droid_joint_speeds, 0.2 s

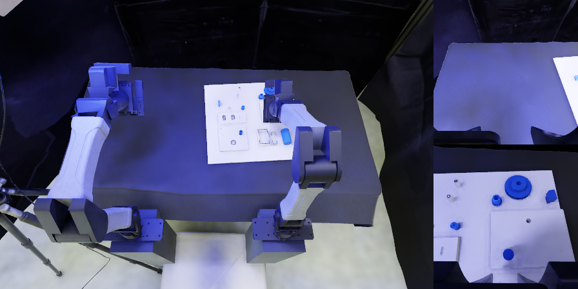R joints 1 99 63 -16 0 0, 407 -245 55, 60 0 -80, 1 -100 0, 35. L joints 0 73 72 -41 0 1, 340 247 227, 74 0 -67, -2 -100 -2, 73. Camera -162 -27 917, 47 0 -88, -1 -100 0

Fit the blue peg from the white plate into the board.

[-0.02, -0.01, 0.04, 0.11, 0.01, -0.01, 0.52, 0.00, 0.00, 0.00, 0.00, 0.00, 0.00, 0.01]
